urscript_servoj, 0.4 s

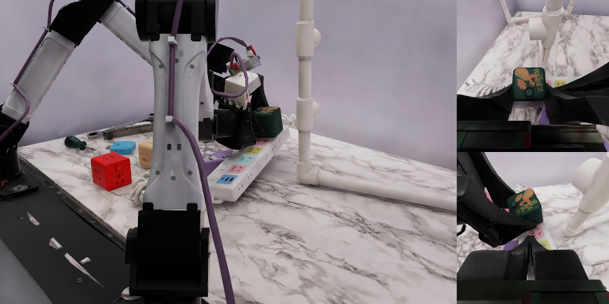R joints 46 118 57 47 44 16, 427 -19 86, 98 2 -19, 0 -99 -11, 0. L joints -23 126 84 21 47 21, 484 -15 106, 30 -92 -26, -95 -29 -9, 58. Camera -208 -612 369, 65 68 -34, 73 -69 0
servoj([0.7969, 2.0542, 0.9940, 0.8181, 0.7652, 0.2731]) # right
rq_move(255) # right
servoj([-0.3959, 2.2060, 1.4603, 0.3718, 0.8209, 0.3681]) # left
rq_move(85) # left

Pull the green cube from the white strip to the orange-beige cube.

servoj([0.7936, 2.0702, 0.9737, 0.7502, 0.7579, 0.2712]) # right
servoj([-0.4140, 2.2415, 1.5128, 0.3534, 0.8156, 0.3498]) # left
rq_move(204) # left
